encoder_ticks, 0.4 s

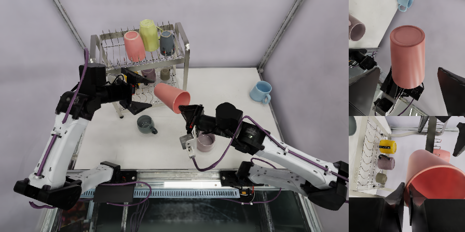R joints 57 55 52 -11 -11 -88, 196 -11 331, 37 90 -21, 15 17 97, 6. L joints -16 65 81 -51 33 -87, 243 107 375, 51 -72 -48, 50 -20 84, 90. Camera -125 2 848, 50 2 -87, 0 -100 -2
2695,2669,2641,1923,1925,1048,6,1862,2792,2972,1468,2427,1060,90

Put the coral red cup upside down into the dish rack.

2695,2669,2641,1923,1925,1048,0,1773,2844,2934,1603,2342,994,90
